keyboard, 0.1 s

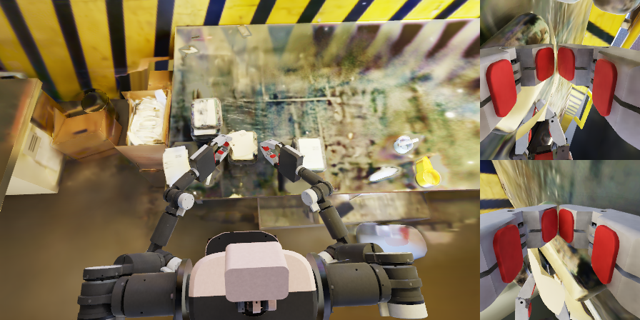R 124 1207 557, -55 48 68, 1 83 -56, 12. L -46 1155 566, 56 32 76, -1 -92 39, 10. Camera 1251, 0 93 36, 100 0 0

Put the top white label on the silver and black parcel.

L> z2
